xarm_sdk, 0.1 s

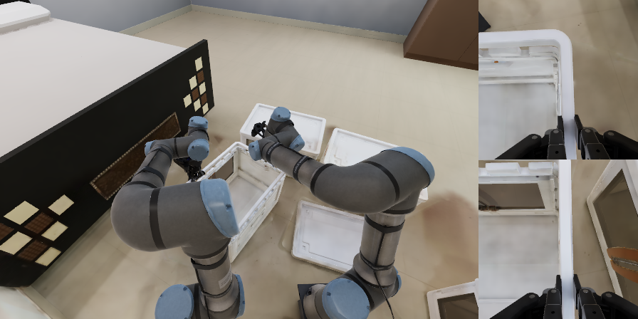R 662 -82 326, 15 15 -98, 76 -64 2, 16. L 507 279 332, -22 23 -95, 65 76 3, 16. Camera -65 66 1138, 65 -2 -76, -3 -100 0
right.set_servo_cartesian([662.3, -82.0, 326.3, 178.9, -12.0, 50.1])
right.set_gripper_position(158)
left.set_servo_cartesian([506.7, 279.4, 331.8, 178.0, -18.6, 140.3])
left.set_gripper_position(154)

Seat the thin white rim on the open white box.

right.set_servo_cartesian([661.6, -83.0, 313.5, 179.0, -12.9, 50.1])
right.set_gripper_position(1)
left.set_servo_cartesian([506.0, 278.4, 318.3, 177.1, -18.6, 140.6])
left.set_gripper_position(0)
